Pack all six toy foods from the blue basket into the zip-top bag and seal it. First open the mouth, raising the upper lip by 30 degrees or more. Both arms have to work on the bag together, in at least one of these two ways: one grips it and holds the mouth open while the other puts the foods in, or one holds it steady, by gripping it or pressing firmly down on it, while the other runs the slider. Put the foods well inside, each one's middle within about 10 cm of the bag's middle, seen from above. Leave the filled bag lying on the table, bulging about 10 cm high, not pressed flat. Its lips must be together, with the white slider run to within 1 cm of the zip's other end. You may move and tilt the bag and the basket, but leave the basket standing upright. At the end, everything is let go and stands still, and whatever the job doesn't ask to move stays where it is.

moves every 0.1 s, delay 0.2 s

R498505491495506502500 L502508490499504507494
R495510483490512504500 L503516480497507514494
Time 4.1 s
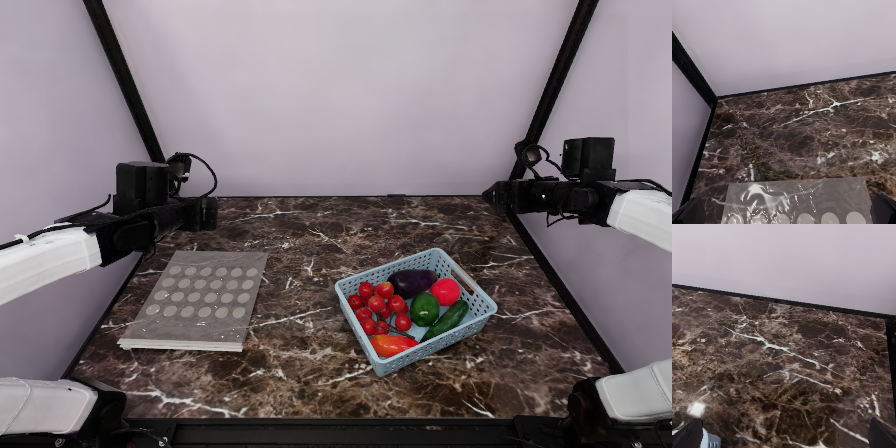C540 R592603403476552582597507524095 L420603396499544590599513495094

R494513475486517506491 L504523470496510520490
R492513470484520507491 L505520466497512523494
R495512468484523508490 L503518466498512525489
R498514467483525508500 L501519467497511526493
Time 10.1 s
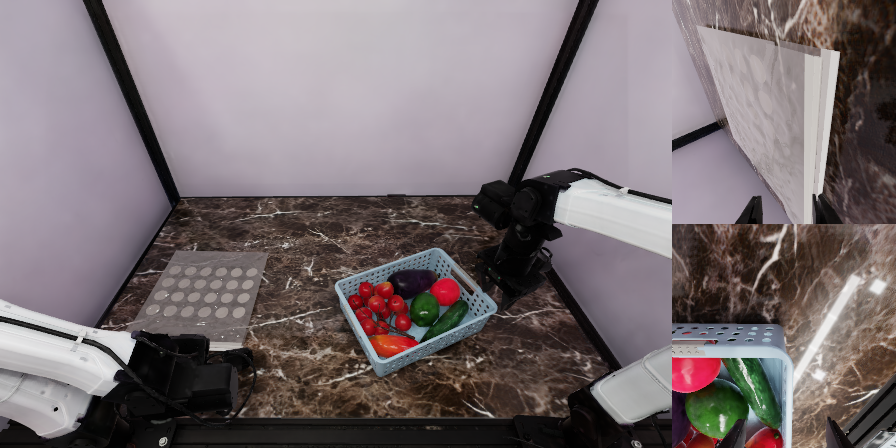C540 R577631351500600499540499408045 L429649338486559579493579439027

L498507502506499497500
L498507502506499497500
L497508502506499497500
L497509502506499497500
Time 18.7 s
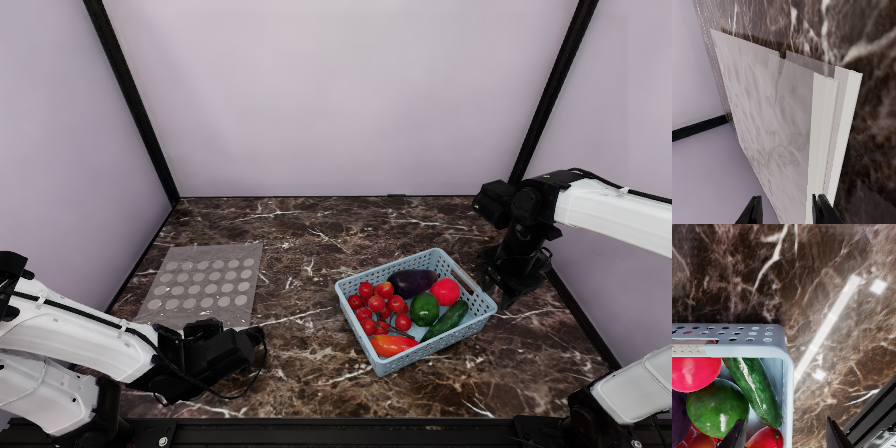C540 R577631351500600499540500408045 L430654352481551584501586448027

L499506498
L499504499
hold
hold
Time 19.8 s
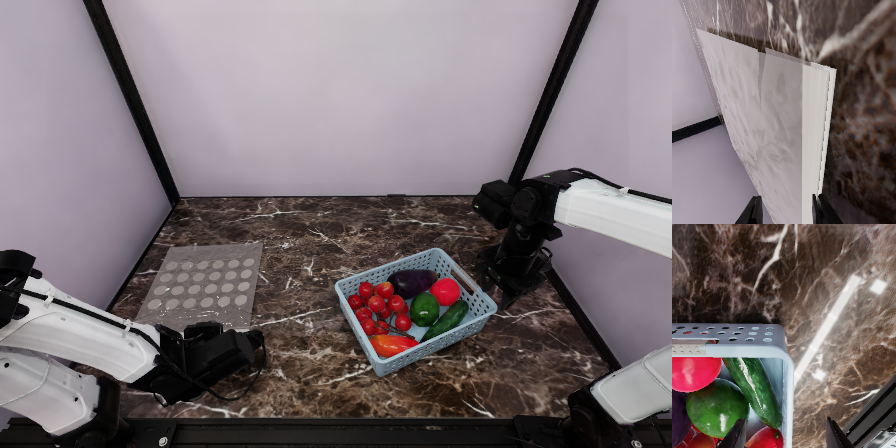C540 R577631351500600499540500408045 L429656351480554582500584445027

L501500504
L500500503
L500500502
hold
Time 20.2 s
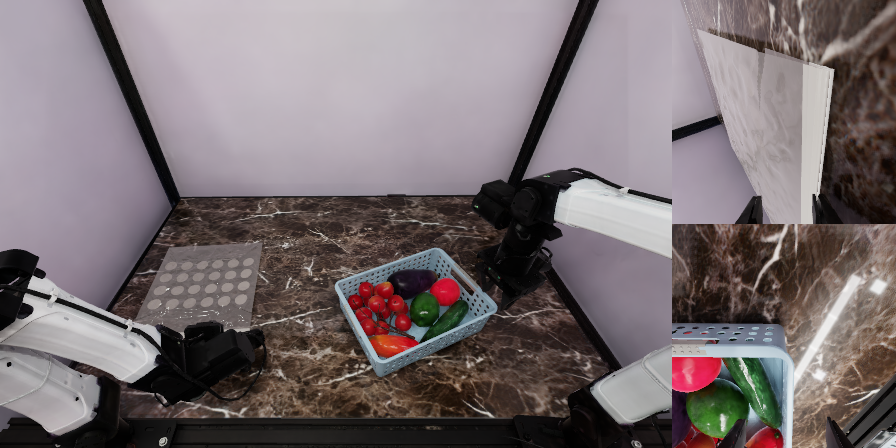C540 R577631351500600499540500408045 L430656352481553583502584446027

hold
hold
L500502499499501502500
L500504498498502503500
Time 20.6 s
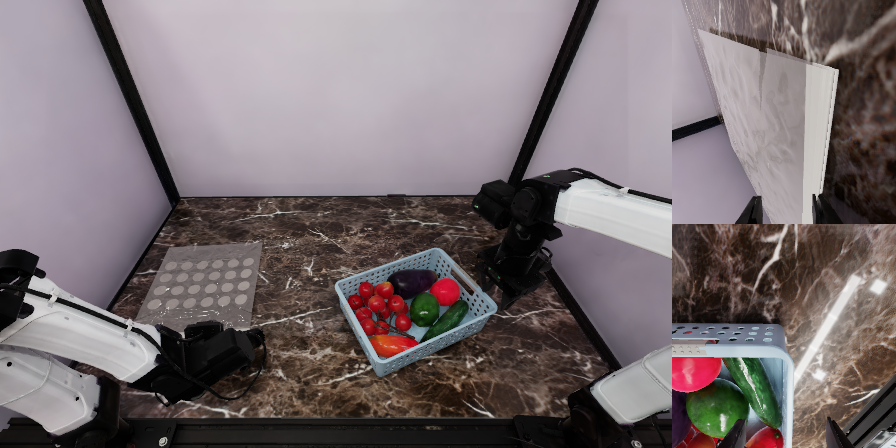C540 R577631351500600499540500408045 L430656352481553583501584446027

L500504498499502503500
L500503499
L500502500499500501500
L500502501
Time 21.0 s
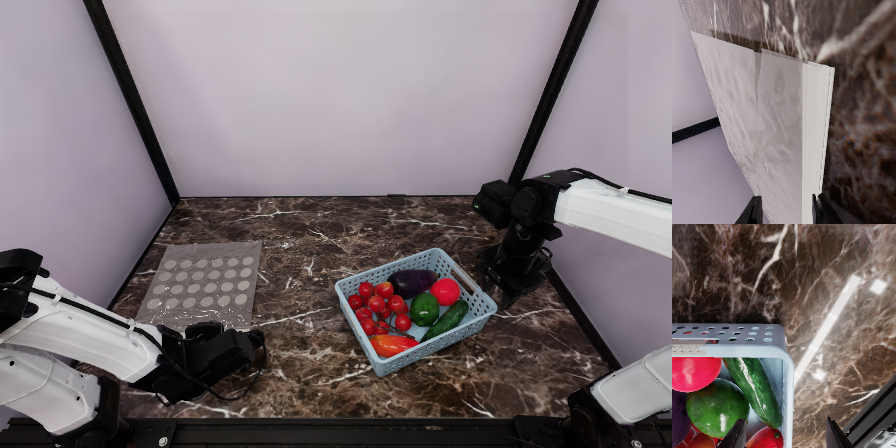C540 R577631351500600499540500408045 L430657352481553583498584446027

L500502502499499501500
L500502503499498501500
L500502503
L500502502
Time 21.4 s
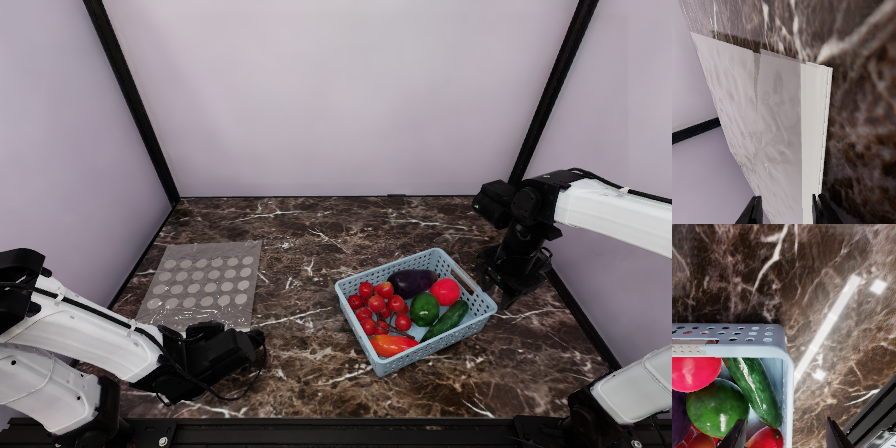C540 R577631351500600499540500408045 L430657353480552583499584446027

hold
hold
L501502499
L501502499
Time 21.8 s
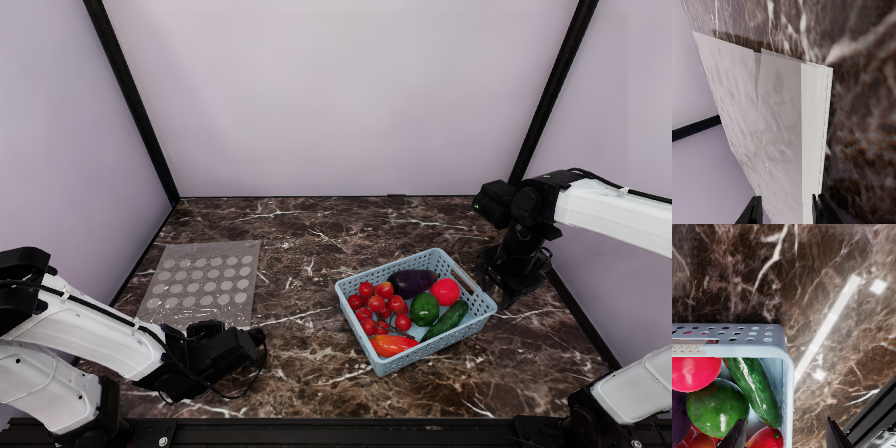C540 R577631351500600499540500408045 L429657353479552583499585447027

L501502499
hold
hold
hold
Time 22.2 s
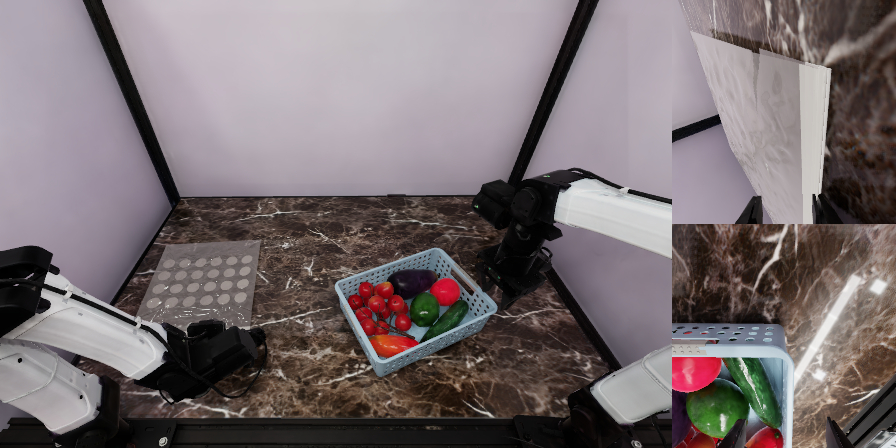C540 R577631351500600499540500408045 L430657353478552582498584446027

L500497499501500497500
L500492498502501494500
L500492493502503493500
L500493489502506493500
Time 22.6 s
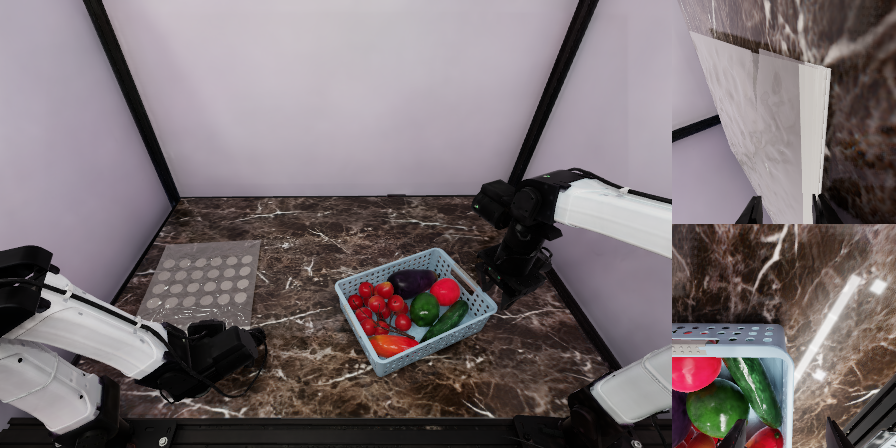C540 R577631351500600499540500408045 L430657353479553582499584445027

L498495490503505497500
L499500493503504501500
L500502497502502504500
L499503499502501505500
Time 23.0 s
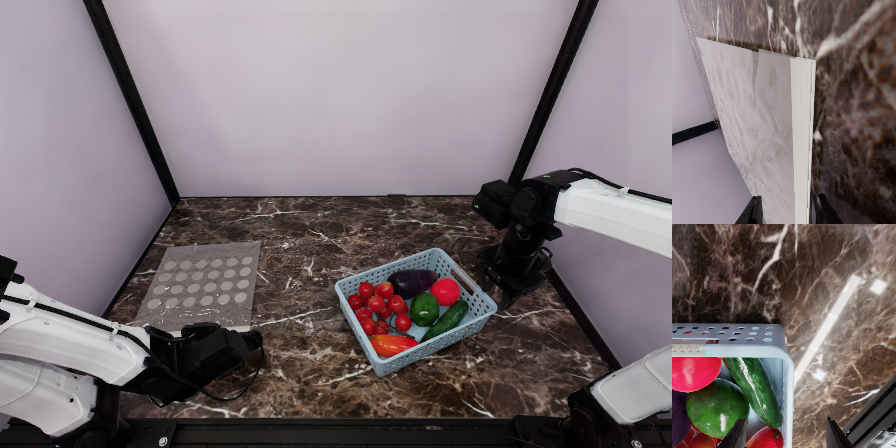C540 R577631351500600499540500408045 L430656351485556582501583444027

L499500500503501503500
L501495501504500500500
L502495503504499500500
L501495506504498500500
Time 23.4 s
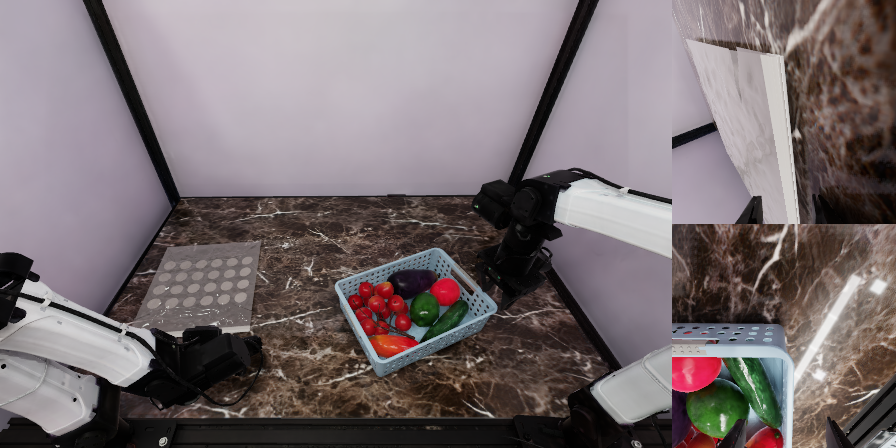C540 R577631351500600499540500408045 L429658350483556581497582443027

L501495508504497500500
L501495509504496500500
L502495507503497499500
L502495505503498499500
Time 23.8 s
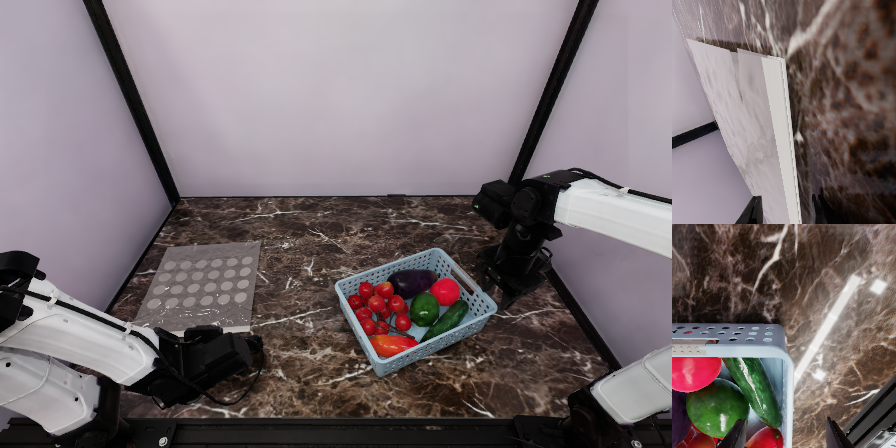C540 R577631351500600499540500408045 L429658351481555581497582443027

L502495503503499498500
L502495503503499498500
L502495503503499498500
L502495503503499498500
L502495503503499499500
L502495503503499498500
L501495503503499499500
L501496502503499499500
L500496502
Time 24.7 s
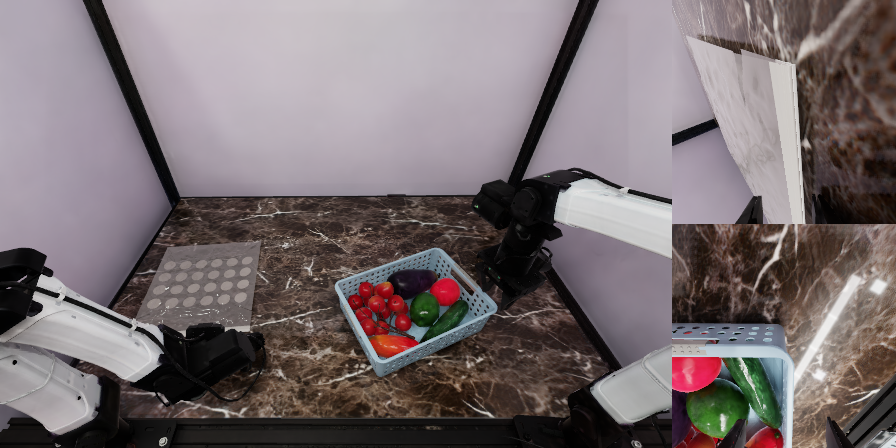C540 R577631351500600500540500408045 L430658352481555581498582443027

L500496502
L500497502
L500497501
hold
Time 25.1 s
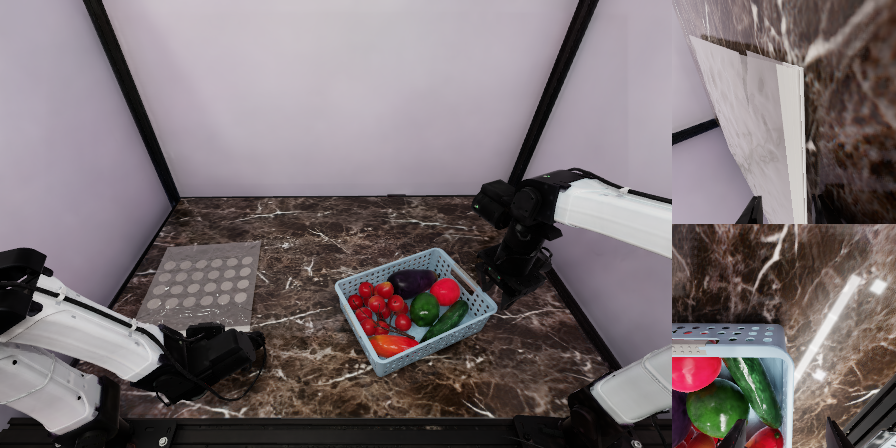C540 R577631351500600500540500408045 L430658352480554582498583444027

hold
hold
hold
hold
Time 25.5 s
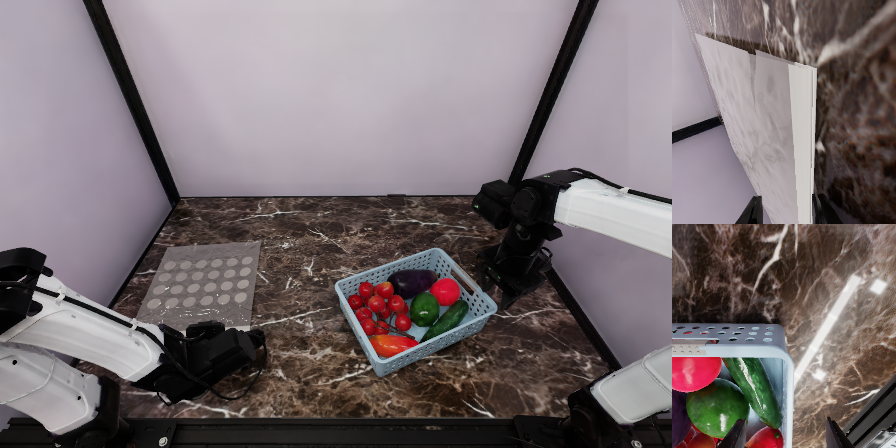C540 R577631351500600500540500408045 L430657353480553582499584446027

L499501501
L499501502499499501500
L499501503
L499502504499498501500
L498502503
L498501503499498501500
L498500503
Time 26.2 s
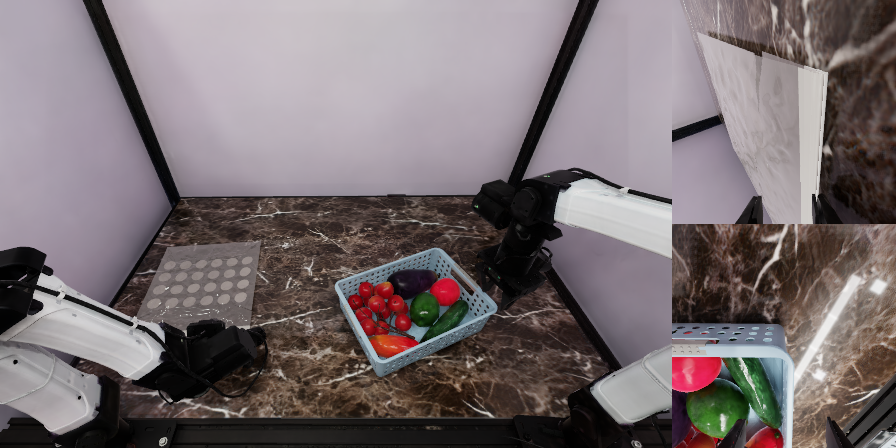C540 R577631351500600500540500408045 L430657353479553582500584446027

L498499503500498499500
L497498503
L498496504501498498500
L498494504501498497500
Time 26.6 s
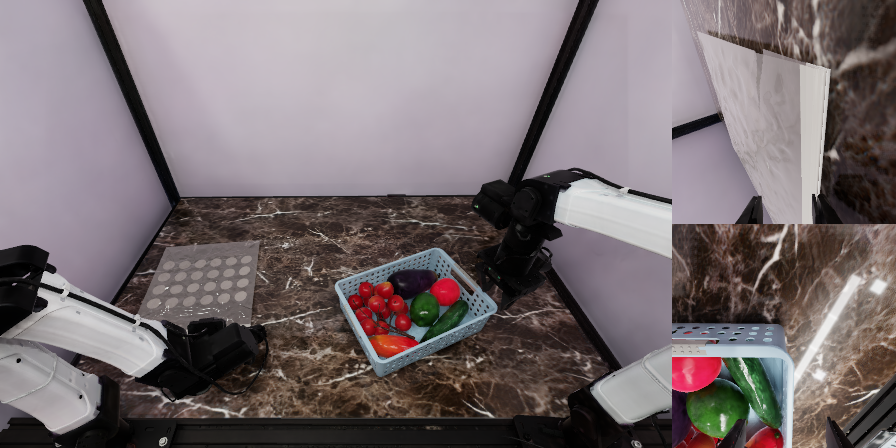C540 R577631351500600500540500408045 L430656354478553582501584446027

L499492505502498496500
L500493504501498496500
L500496503
L500498502
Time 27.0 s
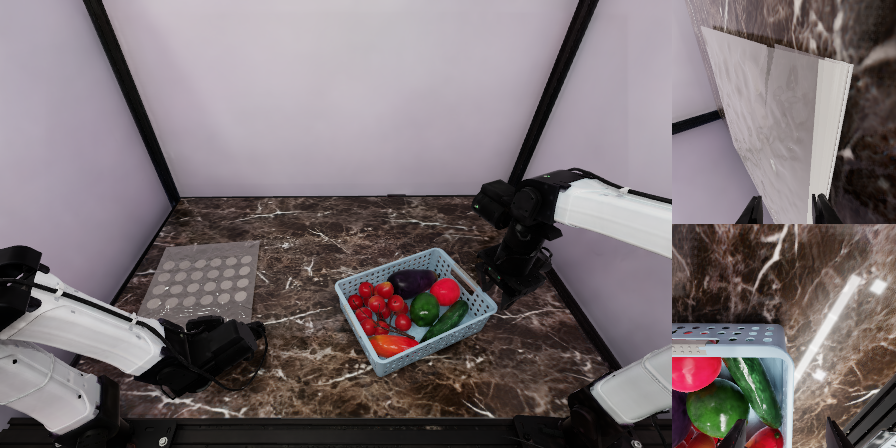C540 R577631351500600500540500408045 L429655355478552582505585447027

hold
hold
hold
R498512499 L500500496500503499500
R496524498500499500500 L501500491500505498500
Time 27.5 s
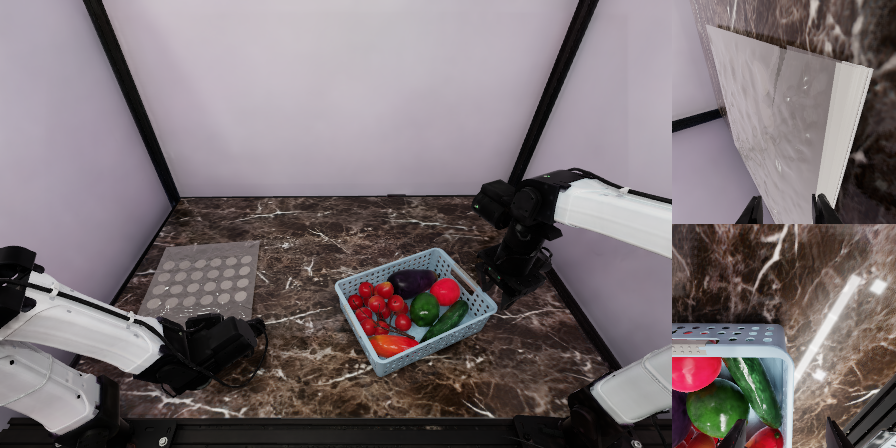C540 R577631351500600500540500408045 L429654356478552582506585448027

R496533497 L501501487500508498500
R497538496499498500500 L499504483499509500500
R498535500 L499509485498508503500
R498533502 L499511490497505505500
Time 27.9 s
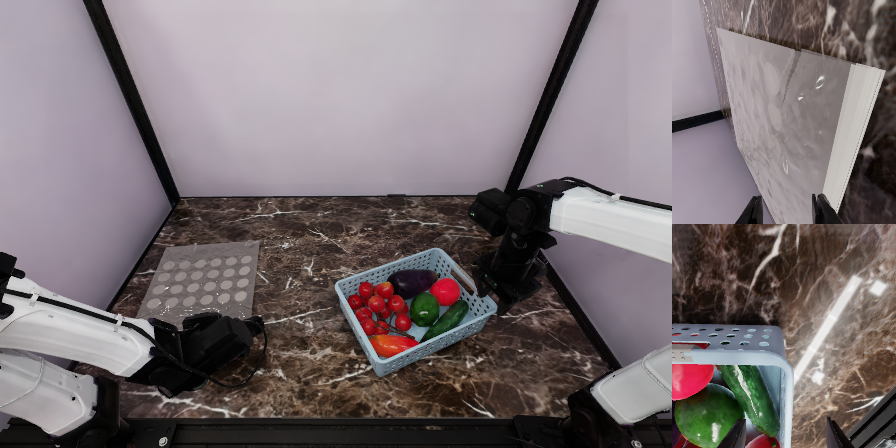C540 R576637350500600499541499409045 L430652354483551584509586450027

R498525502500500500460 L497514493496503507500
R499518501499500500460 L495516494496502509500
R500512500499500499471 L496513495496502507500
R500510499499500499495 L498509496497502505500
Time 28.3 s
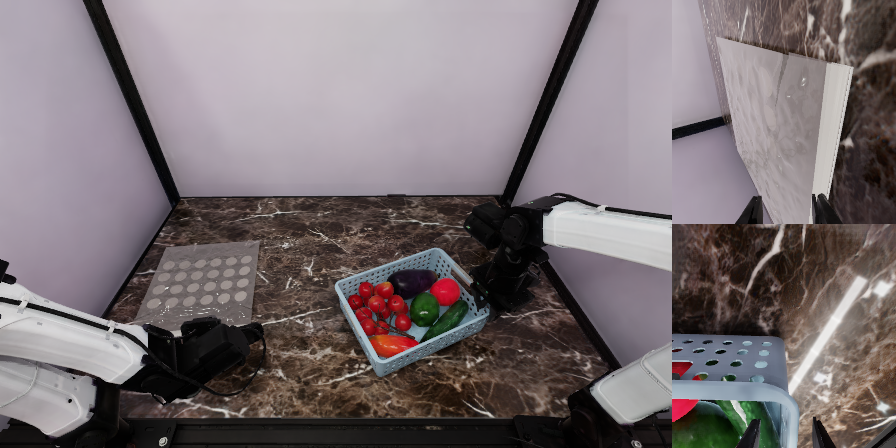C540 R576643350500600501541501409005 L430654353484552584505586448027

R508510497 L499506497498502503500
R516509496 L500505497498502502500
R530509493 L500505497498502502500
R542509490 L500505497498502502500
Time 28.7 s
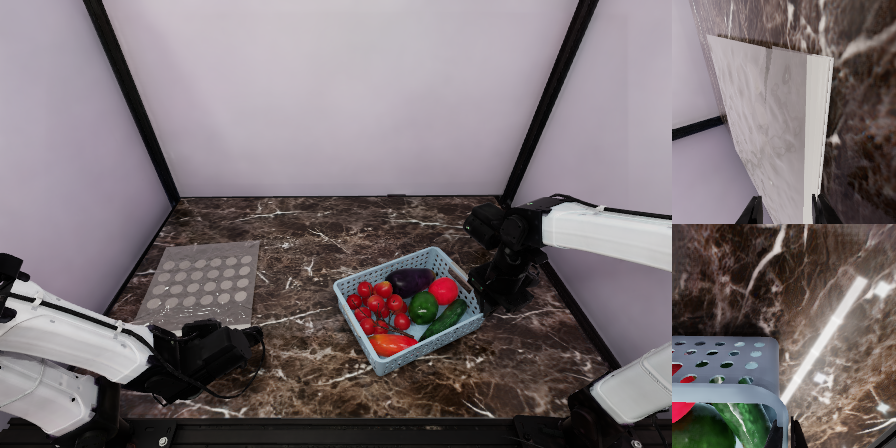C540 R576643351499600502542502409005 L430655352483552584503585448027

R552509487497500498496 L500505497498502502500
R553509483495499497496 L500505497498502502500
R546509482495497497496 L500505497499502502500
R539510482494495497496 L499504498
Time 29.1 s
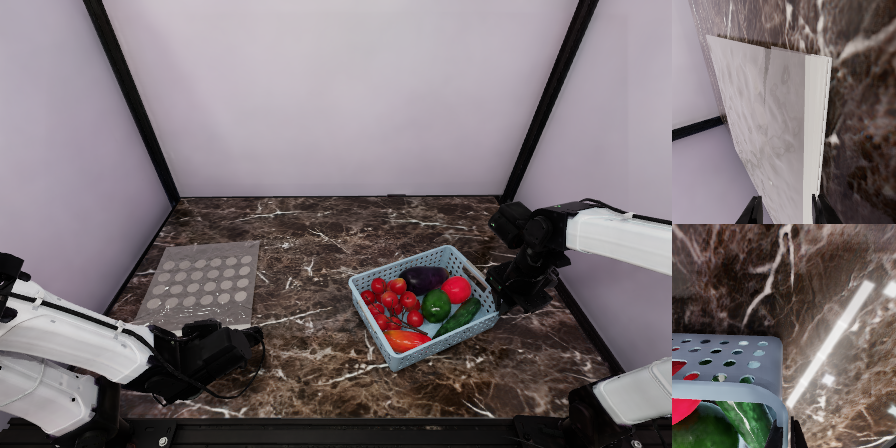C540 R588643351497600505538506408005 L430655352483552583502585447027

R525510483494494497536 L499503498
R516510485494495497536 L499502499
R508509485494495497529
R505506489495497498500
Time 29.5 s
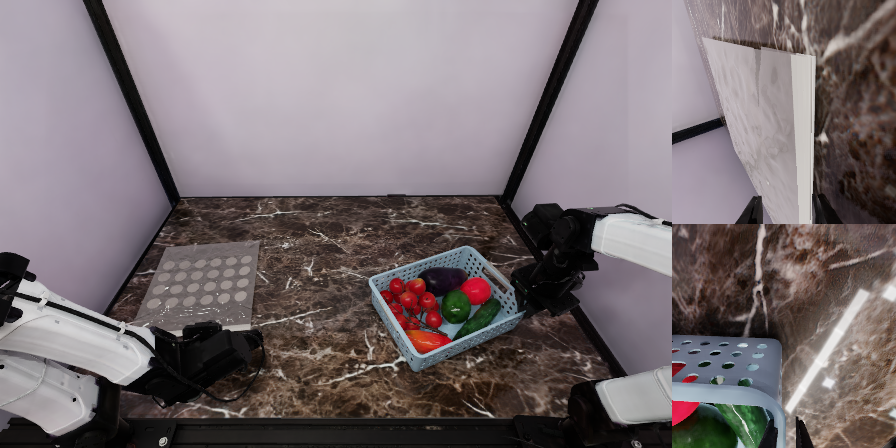C540 R596644349499600504539504408038 L429656352483553583500585447027

R504505490495498499500
R504505490496498499500
R503505492496499499500
R503504493497499499500
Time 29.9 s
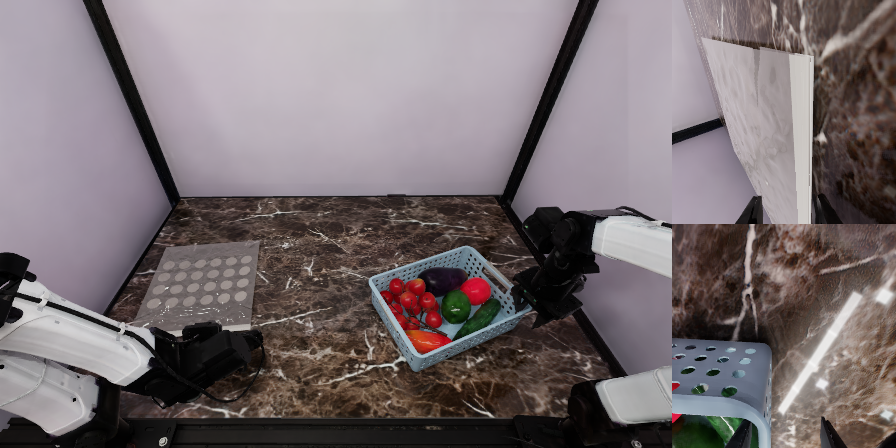C540 R597644348499600503541503409039 L430656352483553583501585447027

R502501497
R501486499
R501470499
R501463500
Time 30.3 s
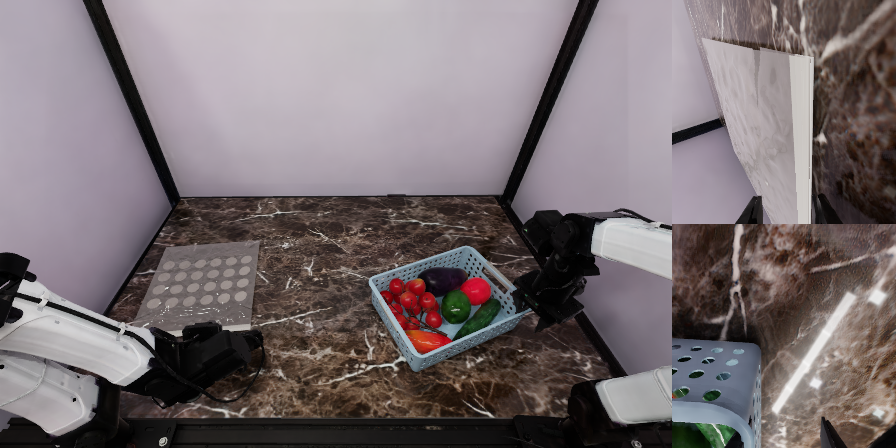C540 R597644346500600500542500409039 L430656352483553583501585447027

R500452503
R500449502
R500453500
R485465503504494502500
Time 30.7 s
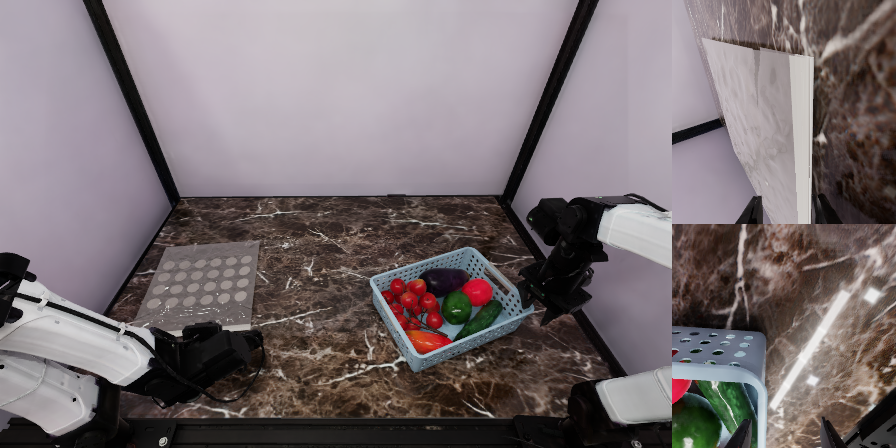C540 R597635347500600499542499409039 L430656352483553583501585447027

R470479505507487503500
R470488506507487503500
R463488512510484505500
R460488517512484506500
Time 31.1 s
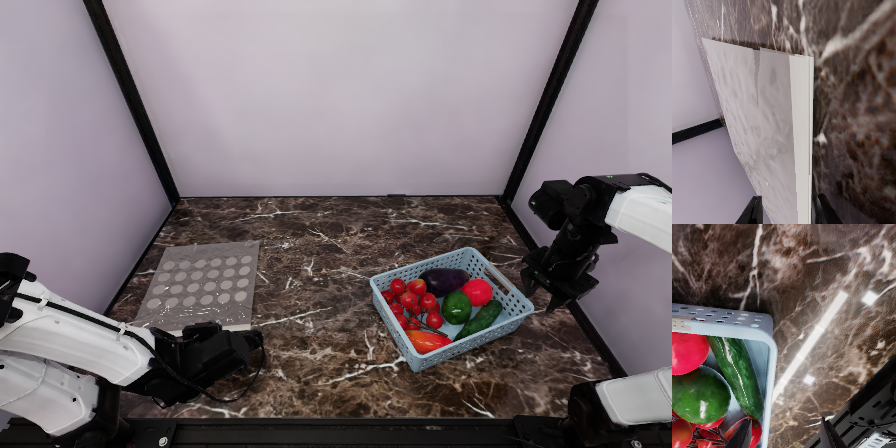C540 R592629346500600500552500415039 L430656352483553583501585447027

R463488518512486506500
R457487521514484508500
R454486524515483509500
R459486523514485509500
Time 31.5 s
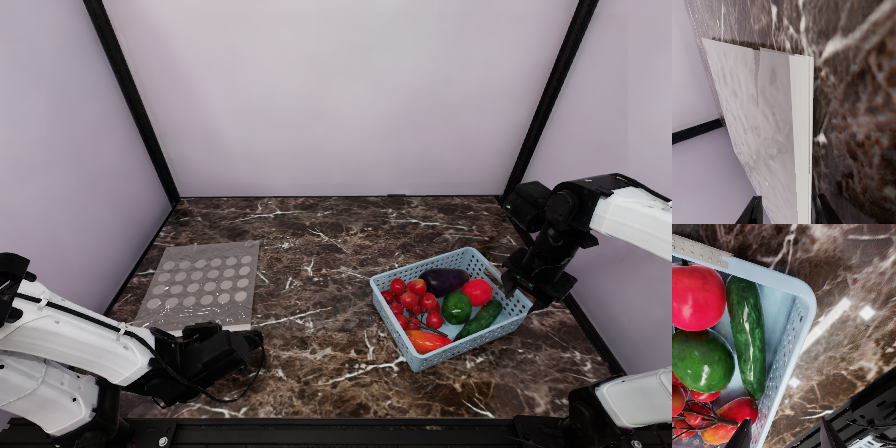C540 R583628347498600504565505424039 L430656352483553583501585447027

R453486524514483509500
R451486525514482510500
R455486522513484509500
R451485523514483510500
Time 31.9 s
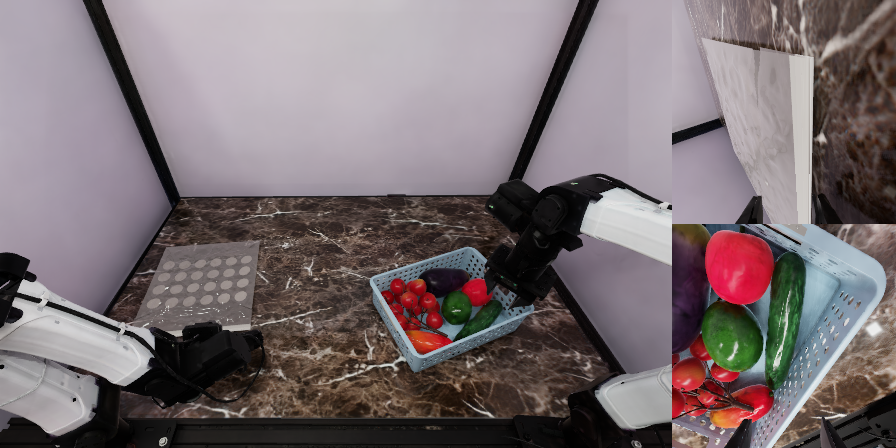C540 R575628349494599510576511435039 L430656352483553583501585447027

R449484524514482511500
R453484523513484510500
R449484524513482511500
R446483523514480512500
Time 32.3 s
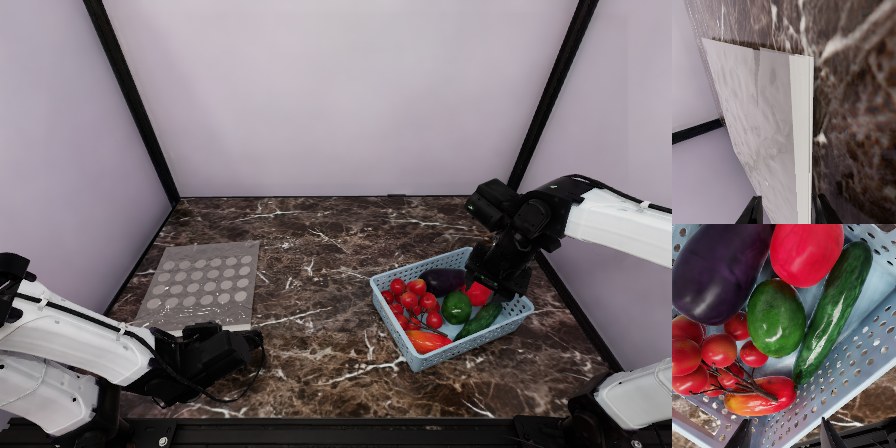C540 R564628352489598516585517450039 L430656352483553583501585447027

R451483521512483511500
R447483521513481512500
R444482522514479512500
R449482520513482512500
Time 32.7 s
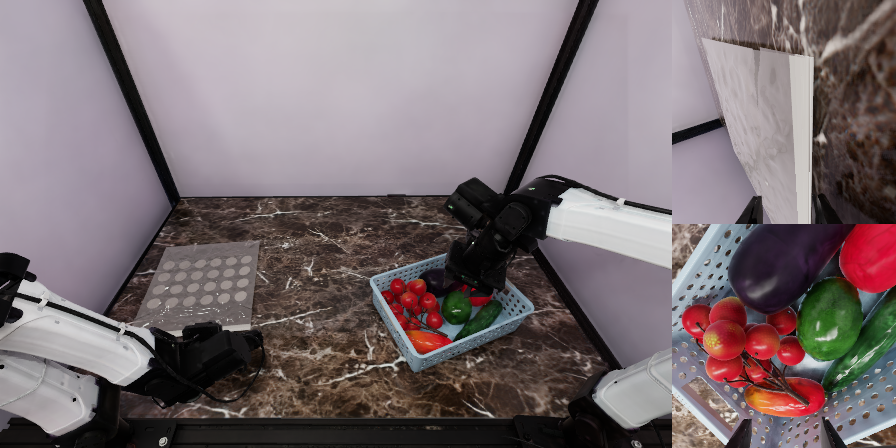C540 R554628356483596520592523468039 L430656352483553583501585447027

R444482520513480512500
R441482520513479513500
R447481519512482513500
R443482519513480513500
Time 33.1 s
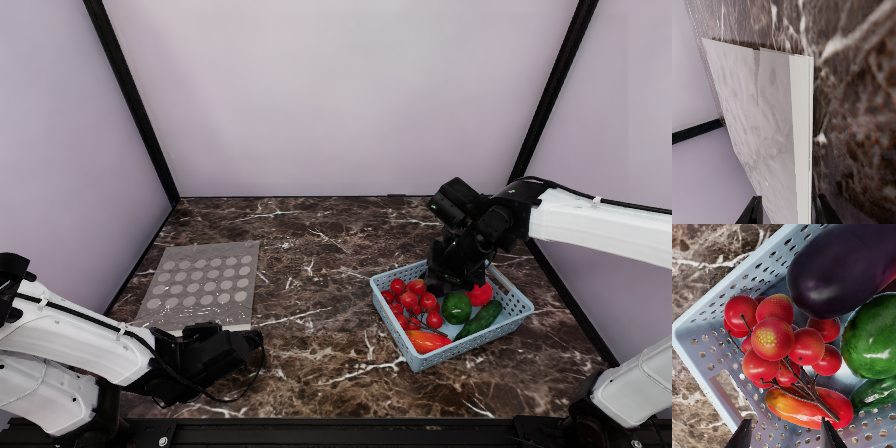C540 R545629359477595523595527484039 L430656352483553583501585447027

R441481519514478514500
R446480517513481513500
R442481517514479514500
R439481517515478514500
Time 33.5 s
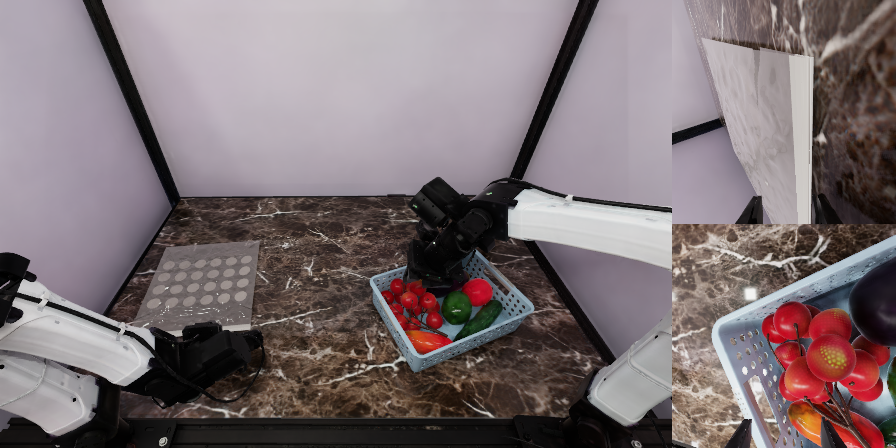C540 R535630362470592524595530502039 L430656352483553583501585447027

R445480517514481514500
R440481517515480515500
R438481517516479516500
R443479516515482515500
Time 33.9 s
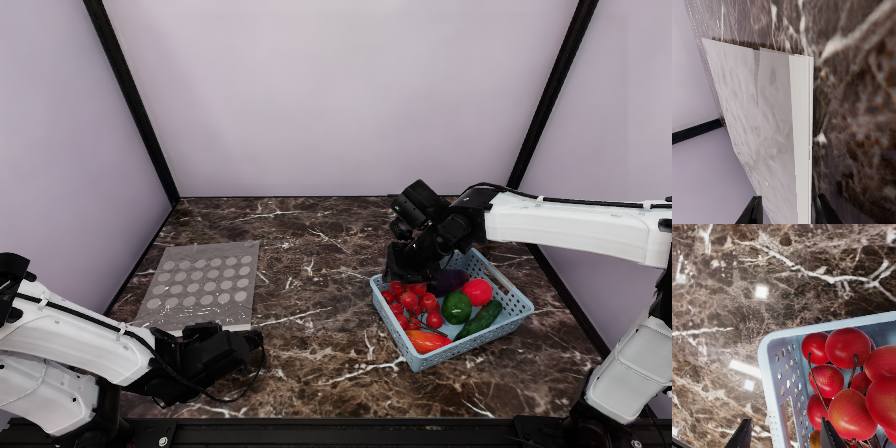C540 R525632364464590525593532520039 L430656352483553583501585447027

R439479516516480516505
R436479516517479516505
R442477515516481516500
R438479515517480516500
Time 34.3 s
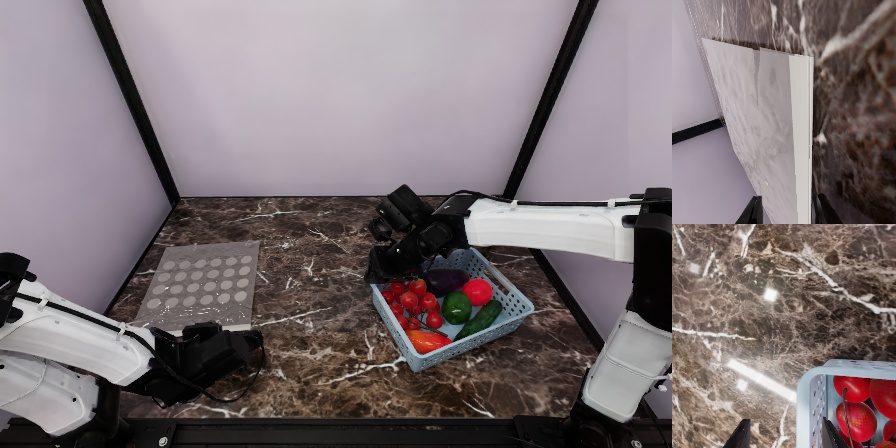C540 R514635368455585526586533539043 L430656352483553583501585447027

R436479514517478516500
R442477514516481516500
R438478513516479517500
R437479512517478517500
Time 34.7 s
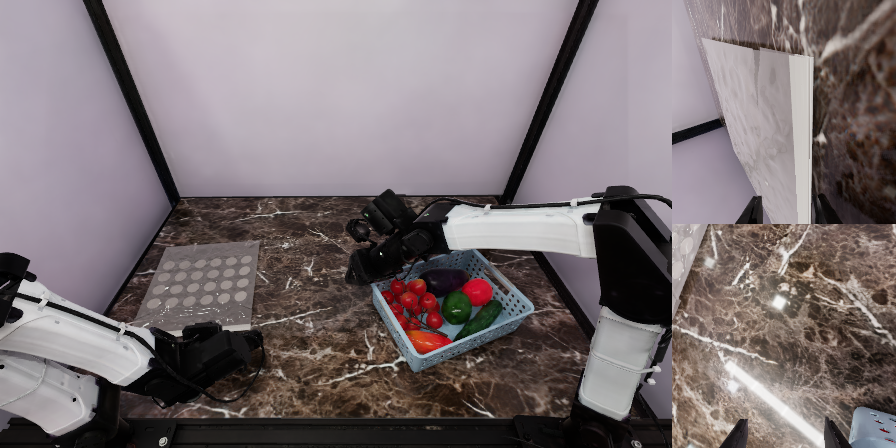C540 R504638371448581526577531555043 L430656352483553583501585447027

R441476511516480516500
R437477511517479517505
R436477510517477517505
R442474510515480517500
